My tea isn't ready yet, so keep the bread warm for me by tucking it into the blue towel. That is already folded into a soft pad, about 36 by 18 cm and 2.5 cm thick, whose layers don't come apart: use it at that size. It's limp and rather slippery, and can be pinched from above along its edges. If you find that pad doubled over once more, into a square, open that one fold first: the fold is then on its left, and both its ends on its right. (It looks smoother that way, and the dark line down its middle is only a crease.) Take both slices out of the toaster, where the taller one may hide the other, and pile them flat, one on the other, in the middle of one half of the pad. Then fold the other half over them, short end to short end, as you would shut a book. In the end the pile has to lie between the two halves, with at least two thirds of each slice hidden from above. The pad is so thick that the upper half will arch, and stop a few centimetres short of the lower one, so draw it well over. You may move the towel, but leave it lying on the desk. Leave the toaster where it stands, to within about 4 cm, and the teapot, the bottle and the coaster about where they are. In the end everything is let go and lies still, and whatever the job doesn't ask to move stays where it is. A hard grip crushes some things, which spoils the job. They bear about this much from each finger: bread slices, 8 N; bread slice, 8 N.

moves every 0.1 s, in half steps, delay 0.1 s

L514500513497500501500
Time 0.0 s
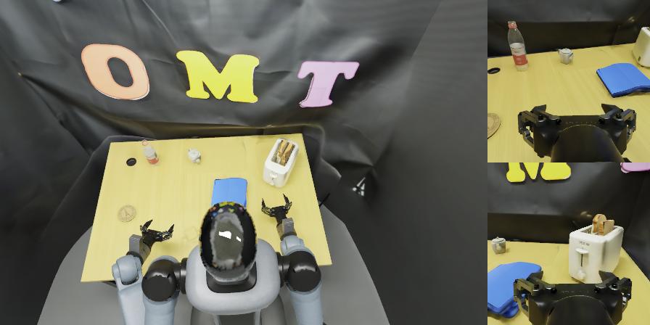C558 R537816405480526595598500520103e564791243 L413814369519555582598498479104e429781224

L528502525493498501500
L553498546488498503492e333442506
L569498560485498504492e212380537
L586516557475500506489e176370606
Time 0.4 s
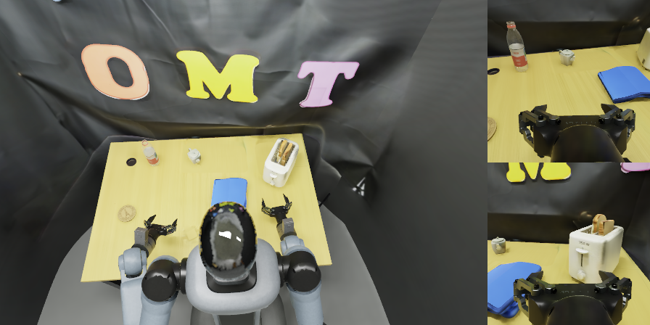C558 R537816405480526595598500520103e564791243 L418812378516557580598499482098e412778230

L599526557471498506493e200392689
L601530558468496507491e253432745
L597530556466496510494e318468776
L589530554467496513491e388502779
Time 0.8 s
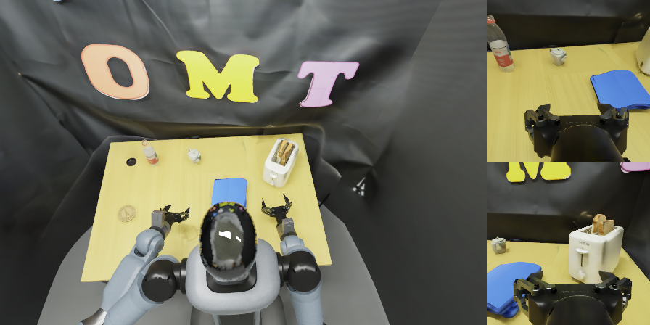C558 R537816405480526595598500520103e564791243 L435814389516567573599494484087e376769255

L575524556472496517493e450526760
L576516559477498516490e502546732
L581510561481498513493e537556709
L589506560485500508491e565560678
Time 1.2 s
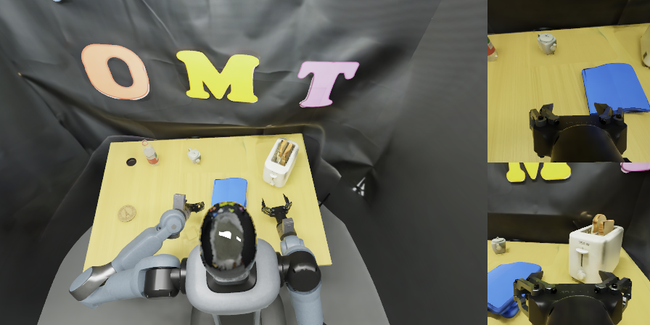C558 R537816405480526595598500520103e564791243 L450819397508579560599498488077e371776295

L585504554489500504494
L580514541489498504491
L583516535489496504494e542470638
L585518532488496503491e519416654
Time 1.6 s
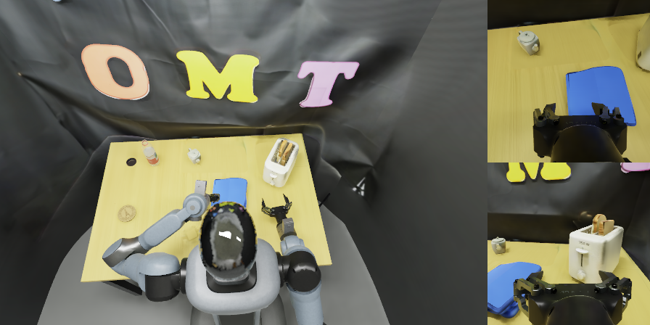C558 R537816405480526595598500520103e564791243 L469821405507585553599498490067e385782324

L573512537493498505494
L580516532493498505491
L584522525491498505493e564440606
L581518530493498505490
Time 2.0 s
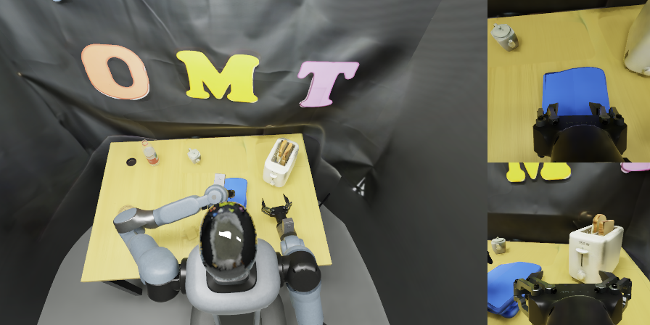C558 R537816405480526595598500520103e564791243 L486824410504588548600500491057e394770348

L582520528491496505493
L570520520492496503493e573472560
L556514522495498502500
L537512516
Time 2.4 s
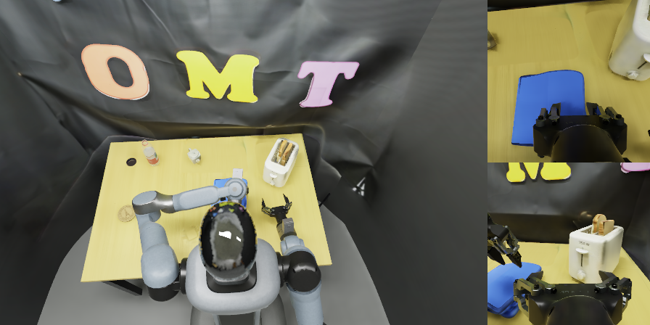C558 R537816405480526595598500520103e564791243 L501828414502590543600501492049e408763362

L531510510497498501500e533468529
L513506506e516466523
L502498510
hold
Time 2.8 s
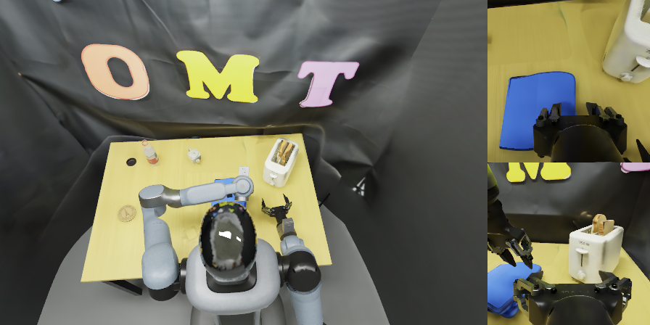C558 R537816405480526595598500520103e564791243 L505829415502591542600501493048e412760365

hold
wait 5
L503532495
L505564489500502500500
L501572485e502502501
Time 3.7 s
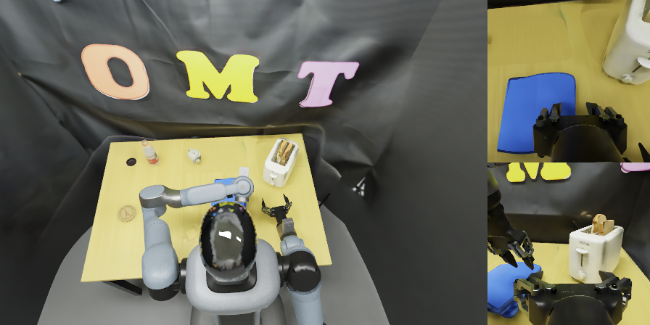C558 R537816405480526595598500520103e564791243 L505834415502591542600501493048e413760365

L498554490e503488508
L496524503
L497514501
L498506499499500502460e503484508
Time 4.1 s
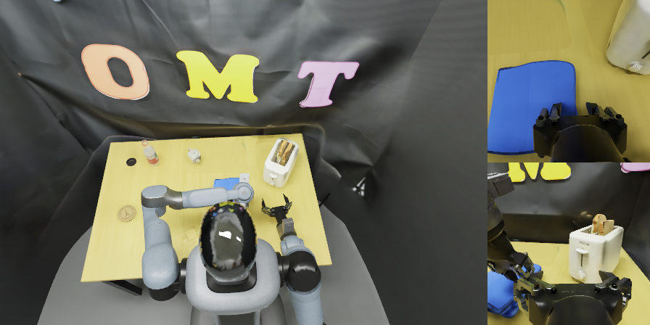C558 R537816405480526595598500520103e564791243 L505841414502591542600501492048e413760366

L498504499499500502460e501484507
L500500500500502500463
L498502499500500500482
L498500499500500500492
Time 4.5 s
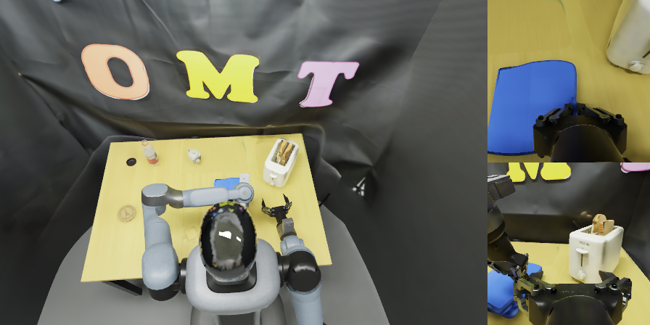C558 R537816405480526595598500520103e564791243 L505842414502591542600502492009e413758366

L499500497500500500492
L501500498500500500492
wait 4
L496480500
L491458500
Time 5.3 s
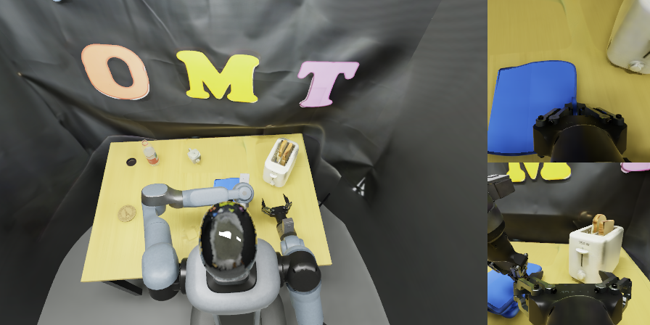C558 R537816405480526595598500520103e564791243 L505841413501591541600502492009e412756367

L483422507
L474400508502502496492e460424510
L460394510501502489492e433414497
L447398512502502486492
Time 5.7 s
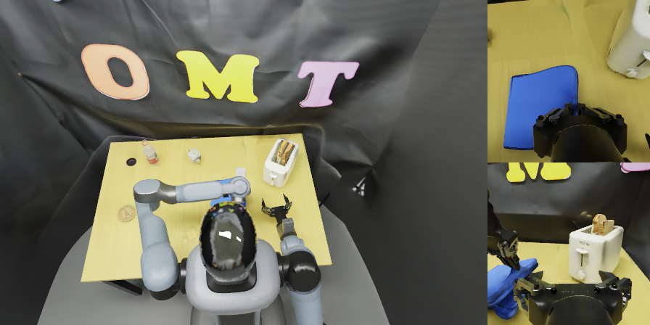C558 R537816405480526595598500520103e564791243 L499825413504591540600499492009e404748365

L434414508502500483492
L430420506500500482492
L419434507500502482492e397454428
L413440511502502481492e400460417
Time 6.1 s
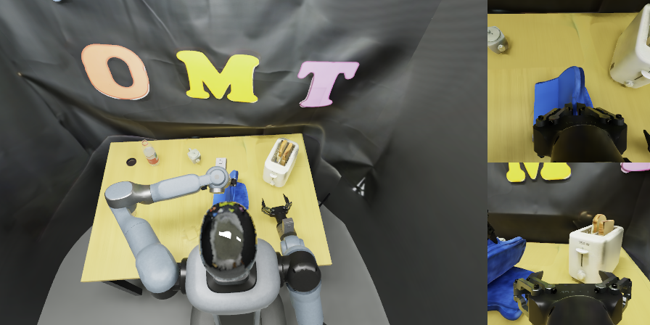C558 R537816405480526595598500520103e564791243 L485810415516591539599486492009e385739355

L402456510502500483492
L400468510500500482492
L397484510499500484492
L395498510499498484492
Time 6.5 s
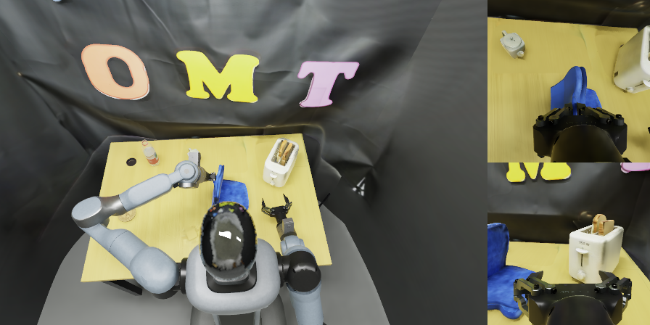C558 R537816405480526595598500520103e564791243 L464803417527588539596474492009e367734335

L395516510499498484492
L393528511497498483492
L400544510497498483492
L402552510497498483492
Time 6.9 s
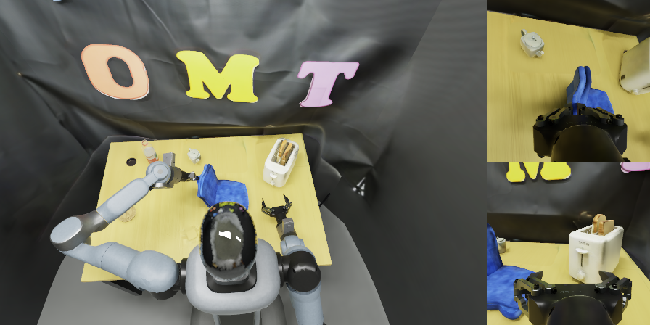C558 R537816405480526595598500520103e564791243 L445807419538584539592462491009e359733319

L410568508497498483492
L411574510499496484492
L426584506496496485492
L434594504496498485492
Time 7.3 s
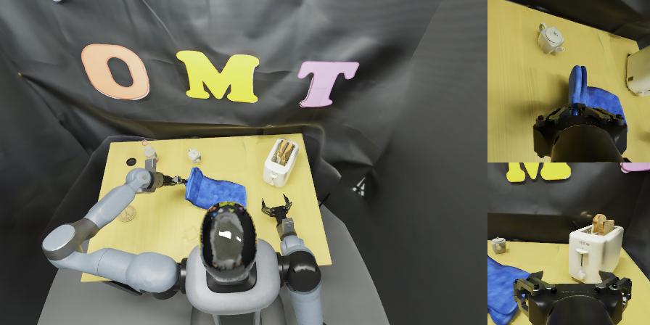C558 R537816405480526595598500520103e564791243 L430821419548579538587451492009e357733312

L450586507497498488492
L458582504496496489492
L476562504499498493492
L480552499e507502523
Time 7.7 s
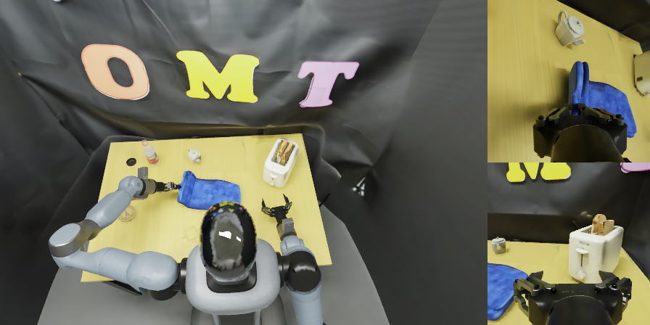C558 R537816405480526595598500520103e564791243 L423836420554575538582444493009e358736314

L491534500499500497492e505494522
L492520503
L493508505
L496502505
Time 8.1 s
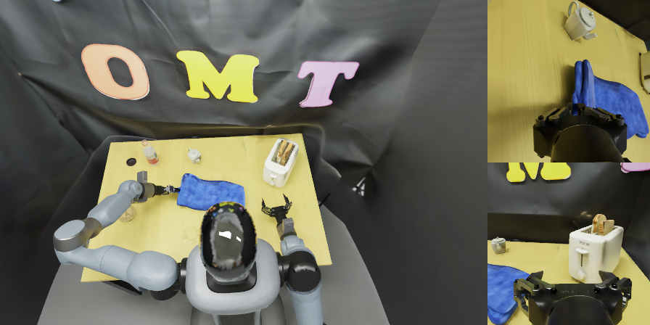C558 R537816405480526595598500520103e564791243 L421842420555575537582443493009e359737317

L501500503
hold
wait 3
R501492507494502499500 L500498500500500500508
R500484513489506499500
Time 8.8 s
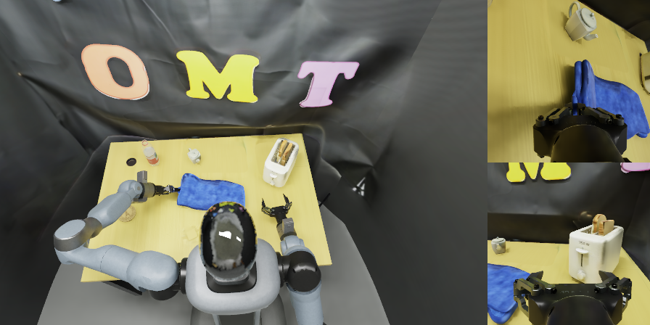C558 R538818405481529594598500520103e565792245 L421842420555575537582443493009e359737317

R499458526485510499490e527528551 L498498499500500500514
R498452532479512499490e530542576 L498498499500500500509
R495438538479510497486 L488484492500500500510e495480496
R495440538479510499492 L477472487e492472485
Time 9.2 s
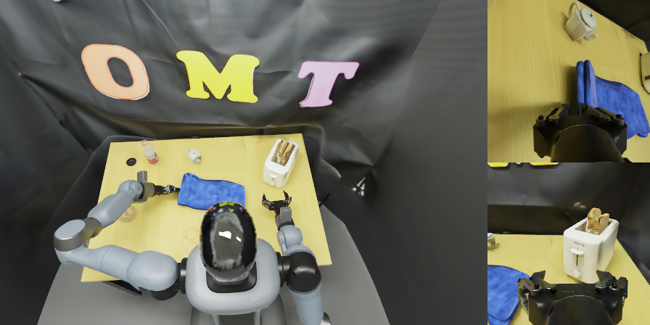C558 R539811410490543590599503510093e575796260 L421841419555575537582443493019e358735316

R498448537477508493489e725446733 L468458487
R501452538473512491492e665438744 L471456482501500503500
R509452542473516491488e599446732 L483464494502500519507
R513448546475516492491e543458710 L497470507502500532507
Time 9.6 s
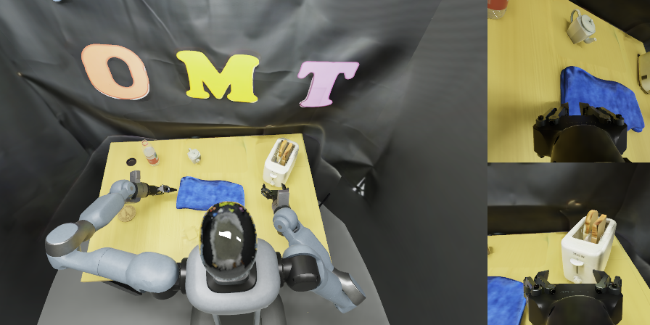C558 R538804416496557582600504502081e600790295 L413835417549579538586449495023e357731312

R514450553479518492488e498476674 L521470517505504540514
R511452556487518496492 L522478519504504546511
R502468552487518498488 L529480518505504540513
R525462559490520493491e572260659 L526482519506504534508e513480546
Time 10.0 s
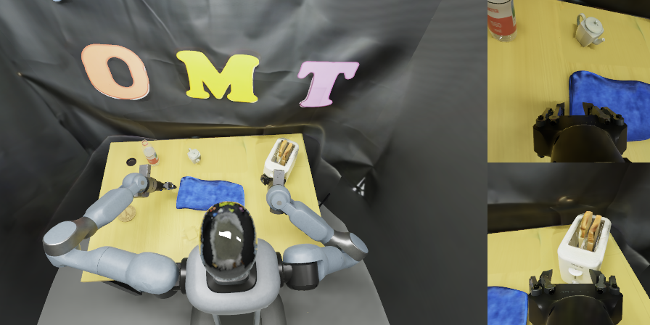C558 R538797424506568573599502490068e608773329 L415832421523589539597478493038e357728315

R527468560490522493486e527294624 L514490511503502526508e512478539
R532466567494526495490e494330599 L512490508502502519500
R528466571497528496486 L505494504500500509500
R519474567496526498490 L504498500
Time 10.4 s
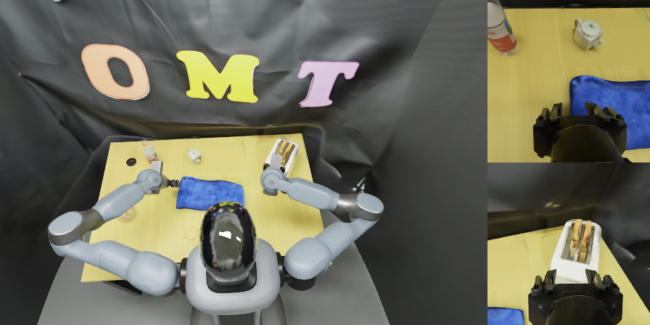C558 R542793435518572567597499474052e611740352 L416831423511591541599491493046e359726321

R515484565499524497485
R519486567501526498490 Le502478505
R515492556501524498488e457442544 Le503474508
R515490552503520499493e461450535 L501496503
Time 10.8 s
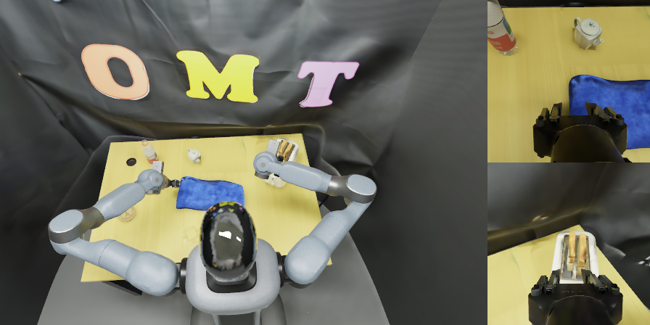C558 R544791446529573561591499458037e604727362 L416831423511591540599492493046e360724322

R511492537503514499493
R509496527501512498500
R503500512500506500500e486480511
R500500504e493480505 Le502482505
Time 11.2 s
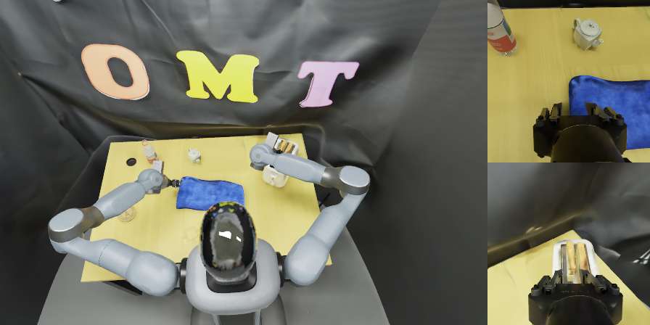C558 R545790451534573560587499451031e599722366 L416831423511591540599492493046e360723323

R504496502 Le503484504
hold
hold
hold
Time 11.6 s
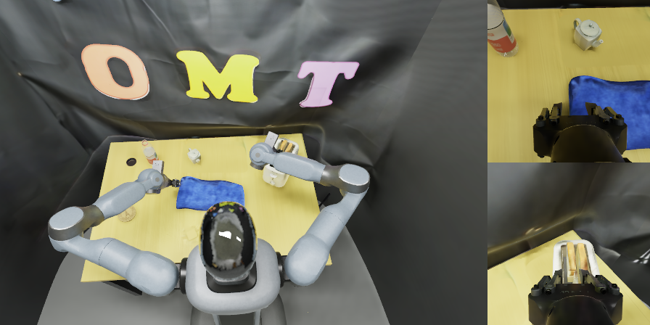C558 R546790452534572560587499451031e599721366 L416831423511591540599491493046e360722323

R513520519500498500500
R526538539500496500500
R536544540499496497500
R532536531e497488501
R523532526e494482504
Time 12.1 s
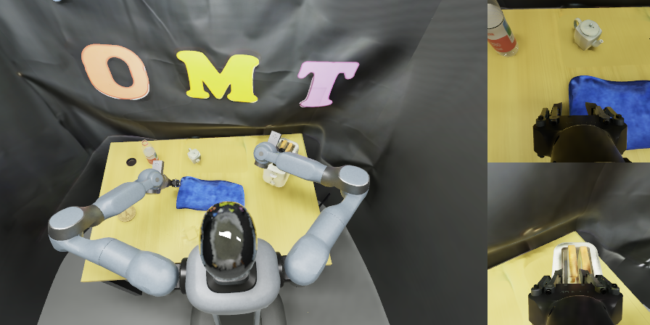C558 R550798458532573561589499455031e600722365 L416831423511591540599491493046e360721323

R518522527501500498495
R511522523500500500495
R510524520500500500495
R511526519
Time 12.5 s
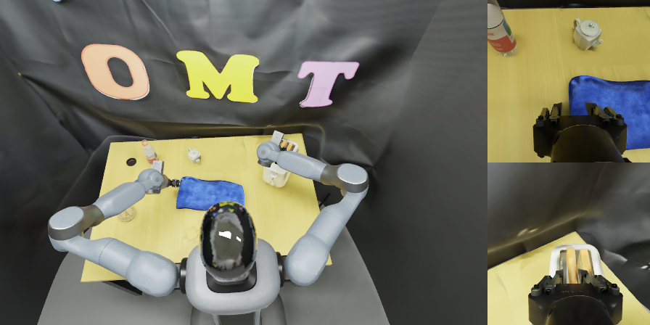C558 R553802463532572561589499454026e599720366 L416831423511591540599491493046e360721323

R508516511498500499495e490494506
R503506504498500499495e493490505
R498496504501500498495
R498498504503500499495
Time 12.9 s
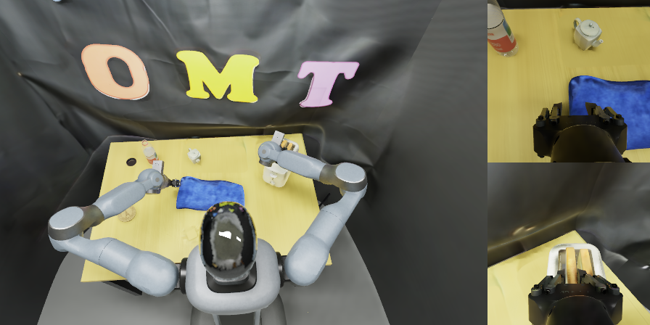C558 R554804464532573561589498454021e598720367 L416831423511591540599491493046e360721323

R499500502500500500495
R500500500500500500495
R500500500500500500495
R500500500500500500495
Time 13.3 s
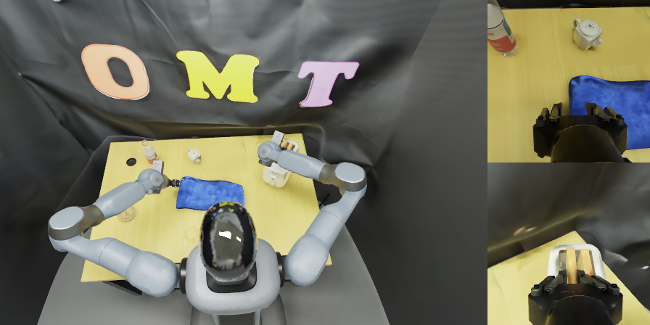C558 R554804464533572561589498454016e598720367 L416831423511591540599491493046e360721323

R500500500500500500495
R500500500500500500495
hold
hold
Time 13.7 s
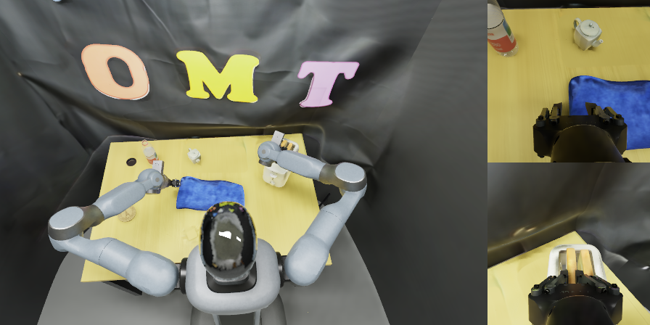C558 R554804464533572561589498454012e598720367 L416831423511591540599491493046e360721323

hold
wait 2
R500468500
R500436500
R498414504
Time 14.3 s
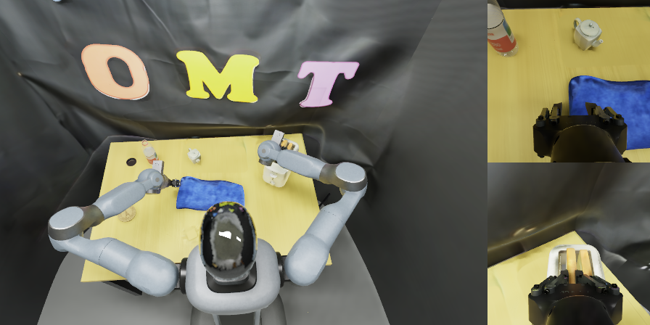C558 R554798464533573560589498454011e598718366 L416831423511591540599491493046e360721323

R499416502
R500418500
R501416503
R501450503
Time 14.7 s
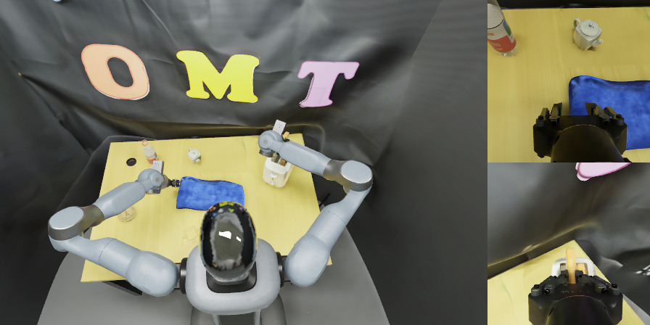C558 R553782464533573560589498454011e599712365 L416831423511591540599491493046e360721323

R501482503e499482497
R504502497e498488499
hold
hold
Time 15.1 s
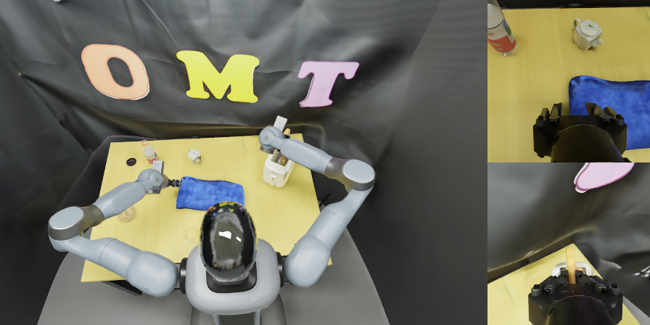C558 R554780465533572561589498454011e599710364 L416831423511591540599491493046e360721323

hold
hold
R480496486501490498500
R460490472503480495500
R433480450504464491500
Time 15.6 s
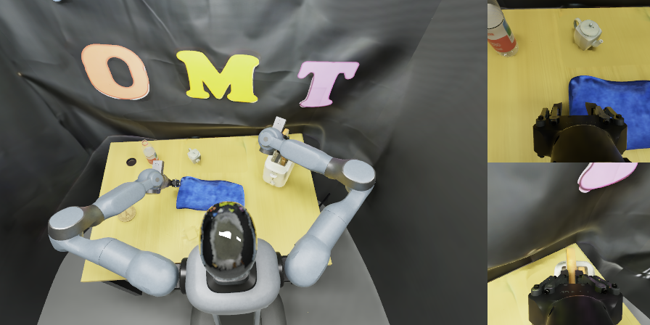C558 R550779462530571563592497460011e601709363 L416831423511591540599491493046e360721323

R416474435504452491500
R409478427507448490500
R412482429509450486500e517478479
R419502432510452483500e508482488
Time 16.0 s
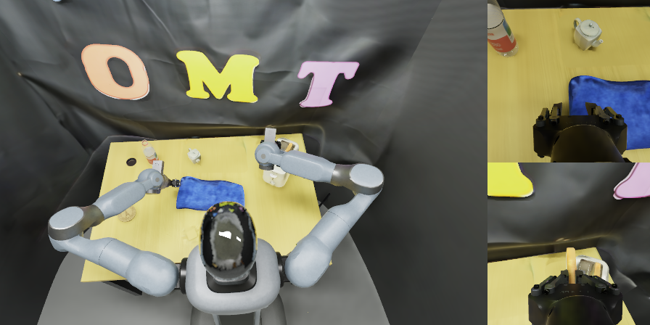C558 R532774450511566574599491493011e604706359 L416831423511591540599491493046e360721323

R428510438514454480500
R438530439514456476500
R441538443517456473500
R446554447520458472500
